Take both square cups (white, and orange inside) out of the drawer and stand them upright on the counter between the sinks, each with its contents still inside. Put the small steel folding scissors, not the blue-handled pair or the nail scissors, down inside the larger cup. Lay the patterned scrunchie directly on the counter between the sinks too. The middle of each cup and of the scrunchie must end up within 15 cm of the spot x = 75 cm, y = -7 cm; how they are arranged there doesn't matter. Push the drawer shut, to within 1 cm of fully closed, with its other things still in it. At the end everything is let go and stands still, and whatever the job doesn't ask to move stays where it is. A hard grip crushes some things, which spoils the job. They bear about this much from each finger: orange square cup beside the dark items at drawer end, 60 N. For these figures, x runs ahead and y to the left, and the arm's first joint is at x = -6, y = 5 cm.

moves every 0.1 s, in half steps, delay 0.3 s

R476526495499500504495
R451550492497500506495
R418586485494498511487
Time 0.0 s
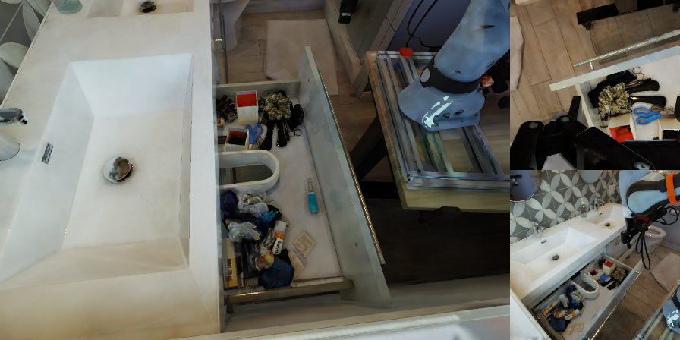C563 R546571374518596519479523405085e650476361

R396614482494498514491
R383630477493498515485
R377636477493498515492
R374636480491496517486
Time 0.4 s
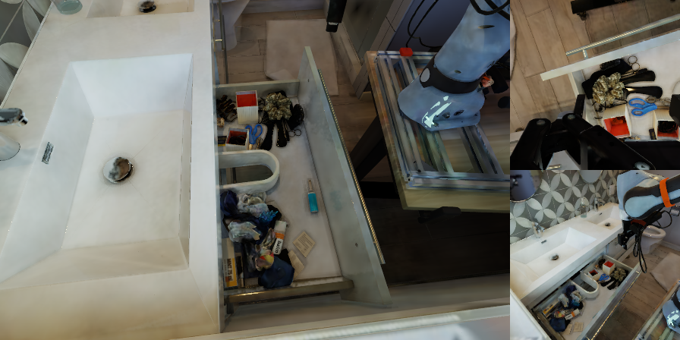C563 R537579373512598517480519404071e642474362

R373632482491496520492
R370630481490496521486
R367630481490496521492
R363630480490494524486
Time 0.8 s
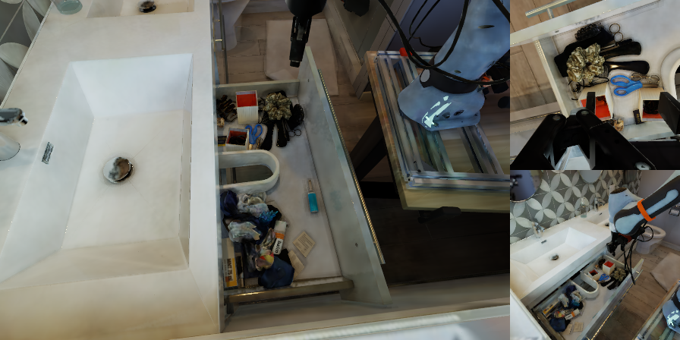C563 R518601368499599512481511402053e618472365

R357630480491494525492
R369636483493494524491
R381640487496494521500
R425640492496496513500
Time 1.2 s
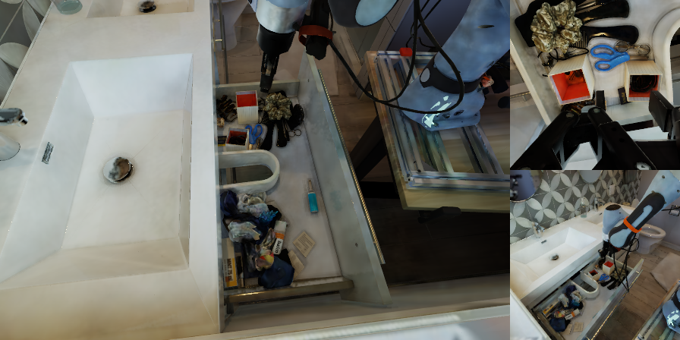C563 R500619364486599507484504401038e594478369

R463636491496498504500
R483594494
R487550496
R484514501
